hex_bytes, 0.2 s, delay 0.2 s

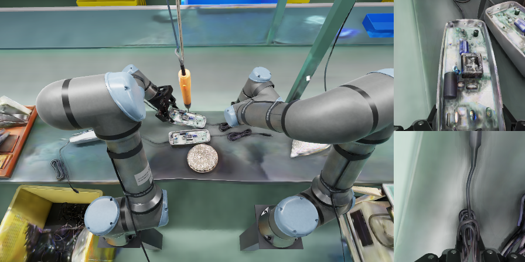R 159 961 604, -23 97 -8, 32 0 -95, 19. L -127 957 647, 55 82 -16, -28 0 -96, 71. Camera 983, -2 86 50, 100 2 0

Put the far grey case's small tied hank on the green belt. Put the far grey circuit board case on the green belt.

83D6BA7C180380081BFFF7C56F07A88248037C5A68
